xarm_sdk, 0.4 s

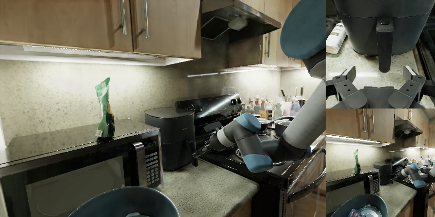R 661 -92 119, 76 5 -65, 5 -100 -1, 85. Camera 171 466 450, 81 -57 -14, -58 -81 -5
arm.set_servo_cartesian([661.3, -91.6, 118.9, -178.9, -49.6, 2.0])
arm.set_gripper_position(849)

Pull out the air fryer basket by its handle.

arm.set_servo_cartesian([664.1, -103.1, 115.7, -180.3, -50.3, 3.2])
arm.set_gripper_position(850)
